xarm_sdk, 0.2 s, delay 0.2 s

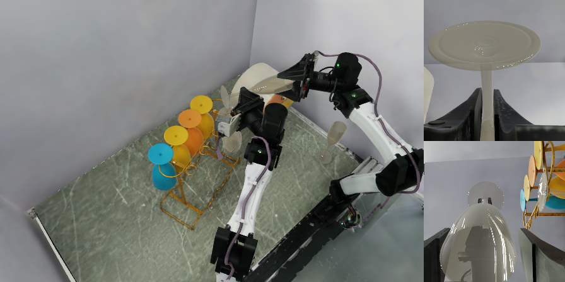R 334 -251 440, 82 57 -1, -2 1 -100, 60. L 376 -126 447, 99 -11 -2, 2 -3 100, 9. Camera -65 369 1153, 43 -37 -82, -65 -76 0
right.set_servo_cartesian([333.6, -251.0, 440.1, -90.6, 1.2, -55.4])
right.set_gripper_position(586)
left.set_servo_cartesian([376.0, -125.9, 446.9, 91.3, -1.8, 83.9])
left.set_gripper_position(89)

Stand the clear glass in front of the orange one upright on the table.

right.set_servo_cartesian([332.8, -251.0, 443.1, -90.4, 1.0, -55.3])
right.set_gripper_position(368)
left.set_servo_cartesian([375.7, -126.3, 448.3, 91.1, -1.3, 84.0])
left.set_gripper_position(0)
